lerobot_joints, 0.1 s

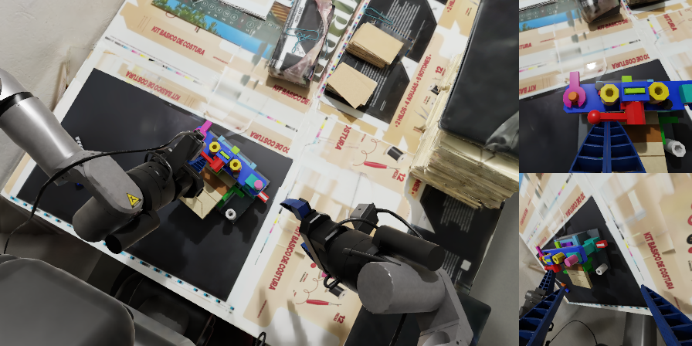R joints -56 -102 58 -120 -128 47 -42, 318 -199 177, 14 55 -82, -46 -70 -55, 102. L joints -88 49 -93 -137 30 82 -14, 370 43 114, 64 -18 -75, -27 -96 0, 0. Camera 229 -168 971, 19 10 -98, 44 -90 0
{"right_j1.pos": -55.6, "right_j2.pos": -101.9, "right_j3.pos": 58.2, "right_j4.pos": -119.8, "right_j5.pos": -127.8, "right_j6.pos": 47.5, "right_j7.pos": -42.5, "right_grip.pos": 99, "left_j1.pos": -87.8, "left_j2.pos": 49.3, "left_j3.pos": -93.4, "left_j4.pos": -137.1, "left_j5.pos": 30.3, "left_j6.pos": 82.2, "left_j7.pos": -14.0, "left_grip.pos": 0}

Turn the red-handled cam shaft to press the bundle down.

{"right_j1.pos": -55.6, "right_j2.pos": -101.9, "right_j3.pos": 58.2, "right_j4.pos": -119.8, "right_j5.pos": -127.8, "right_j6.pos": 47.5, "right_j7.pos": -42.5, "right_grip.pos": 100, "left_j1.pos": -89.3, "left_j2.pos": 50.5, "left_j3.pos": -91.9, "left_j4.pos": -137.8, "left_j5.pos": 32.5, "left_j6.pos": 82.2, "left_j7.pos": -13.5, "left_grip.pos": 0}
